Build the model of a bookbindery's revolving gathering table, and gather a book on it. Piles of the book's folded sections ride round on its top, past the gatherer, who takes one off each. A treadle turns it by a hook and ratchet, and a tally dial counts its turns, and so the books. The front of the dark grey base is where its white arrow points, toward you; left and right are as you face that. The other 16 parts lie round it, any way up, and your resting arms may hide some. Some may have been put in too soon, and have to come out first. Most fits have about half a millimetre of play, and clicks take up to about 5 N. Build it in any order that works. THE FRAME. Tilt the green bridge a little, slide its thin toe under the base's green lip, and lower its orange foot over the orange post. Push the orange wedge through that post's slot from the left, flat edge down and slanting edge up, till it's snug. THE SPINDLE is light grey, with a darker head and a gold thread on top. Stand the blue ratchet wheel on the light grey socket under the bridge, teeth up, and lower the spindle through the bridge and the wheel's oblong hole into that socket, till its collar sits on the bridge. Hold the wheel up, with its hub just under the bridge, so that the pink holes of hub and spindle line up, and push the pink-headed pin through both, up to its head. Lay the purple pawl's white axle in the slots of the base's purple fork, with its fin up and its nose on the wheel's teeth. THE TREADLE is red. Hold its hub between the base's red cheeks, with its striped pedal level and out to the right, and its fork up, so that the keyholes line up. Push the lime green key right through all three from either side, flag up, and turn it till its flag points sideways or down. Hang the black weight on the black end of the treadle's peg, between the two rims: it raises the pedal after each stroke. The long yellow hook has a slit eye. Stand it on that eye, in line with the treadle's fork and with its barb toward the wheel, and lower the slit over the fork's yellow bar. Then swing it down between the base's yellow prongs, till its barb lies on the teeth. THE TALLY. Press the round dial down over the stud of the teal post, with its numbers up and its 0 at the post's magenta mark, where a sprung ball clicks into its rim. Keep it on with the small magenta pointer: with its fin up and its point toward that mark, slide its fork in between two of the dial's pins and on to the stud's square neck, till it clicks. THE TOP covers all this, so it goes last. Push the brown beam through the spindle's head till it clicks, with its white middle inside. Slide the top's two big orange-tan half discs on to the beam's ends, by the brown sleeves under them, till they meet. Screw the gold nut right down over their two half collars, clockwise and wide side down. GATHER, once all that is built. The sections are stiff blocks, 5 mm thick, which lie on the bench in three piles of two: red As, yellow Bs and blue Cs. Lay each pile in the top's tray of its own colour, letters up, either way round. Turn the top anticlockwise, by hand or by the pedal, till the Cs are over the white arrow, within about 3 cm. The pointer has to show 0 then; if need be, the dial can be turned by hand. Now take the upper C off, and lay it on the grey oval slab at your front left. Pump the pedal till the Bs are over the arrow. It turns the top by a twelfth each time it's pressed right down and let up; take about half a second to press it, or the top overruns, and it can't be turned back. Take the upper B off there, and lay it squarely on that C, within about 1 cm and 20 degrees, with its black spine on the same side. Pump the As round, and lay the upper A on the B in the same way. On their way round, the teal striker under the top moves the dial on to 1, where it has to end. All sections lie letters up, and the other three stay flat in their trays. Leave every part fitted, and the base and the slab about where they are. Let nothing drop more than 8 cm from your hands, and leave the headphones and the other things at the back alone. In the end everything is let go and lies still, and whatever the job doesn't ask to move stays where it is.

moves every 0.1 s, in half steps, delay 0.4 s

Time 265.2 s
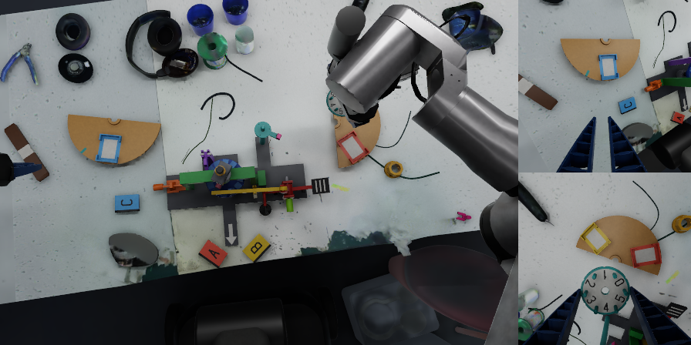C580 R547676317508598520540515409063e583599254 L396676283534591524594470482015e378591207

R496498502
hold
hold
hold
R488502499e492504503
R458510493496496498490e467510514
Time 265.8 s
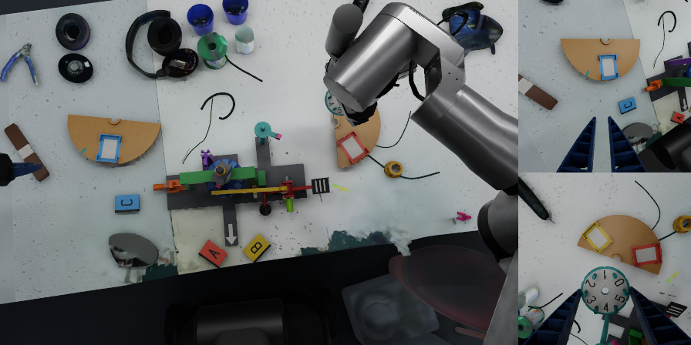C580 R546675317508598520541515410063e582599255 L396676283534591524594470482015e378591207

R421518486494492494490e434518523
R391522478493488489490e408520527
R374520469491484487490e390520526
R374512463493482487490e386516518
R387506460497484488490e395510508
R412502465499486488490e414504502
R445500478499490492490e444502500
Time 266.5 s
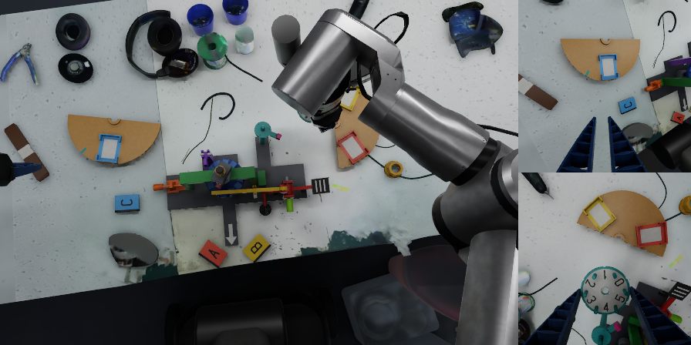C580 R529679313512598516547508412063e569602259 L396676283534591524594470482015e378591207

R480498493e476500498
hold
hold
hold
hold
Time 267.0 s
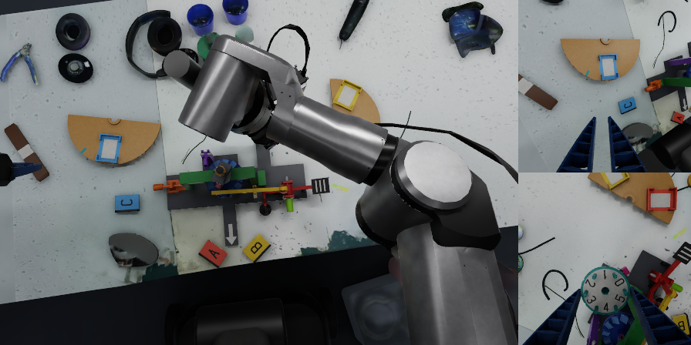C580 R507680305519597514557501418063e547605261 L396676283534591524594470482015e378591207

R502506500
R502512500
R502516500
R500512498
R498510498
R498512498
R500512498e500492502
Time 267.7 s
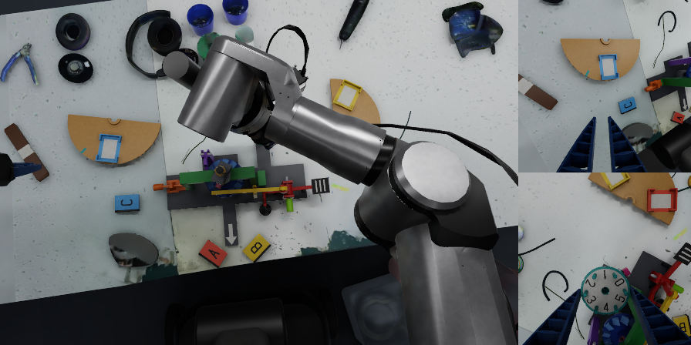C580 R507681306520597515557501418063e547605261 L396676283534591524594470482015e378591207

R500512498e502490504
R502508502
R502508500
R500510500
R500512498
